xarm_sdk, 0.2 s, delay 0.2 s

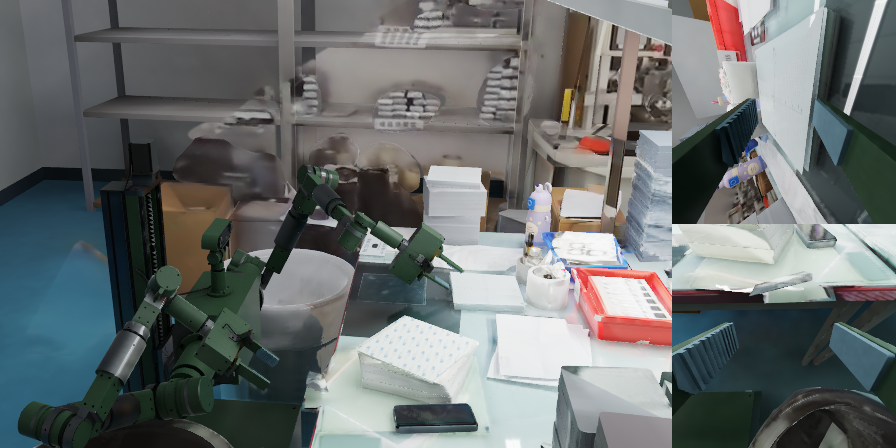R 303 -430 38, 80 0 -60, -1 -100 -1, 86. L 703 61 61, 84 2 -54, -54 0 -84, 52. Base. Camera 614 -1777 873, -11 93 -34, 99 12 0
right.set_servo_cartesian([303.5, -429.8, 38.4, -178.7, -53.1, -1.5])
right.set_gripper_position(849)
left.set_servo_cartesian([702.7, 61.2, 61.1, -123.0, 0.4, -88.8])
left.set_gripper_position(516)
base.move(0.0, 0.0, 0.0)

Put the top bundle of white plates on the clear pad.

right.set_servo_cartesian([303.7, -429.7, 38.2, -178.7, -53.2, -1.5])
left.set_servo_cartesian([697.4, 61.3, 76.8, -123.1, 0.6, -88.9])
left.set_gripper_position(519)
base.move(-0.1, -0.1, 0.0)
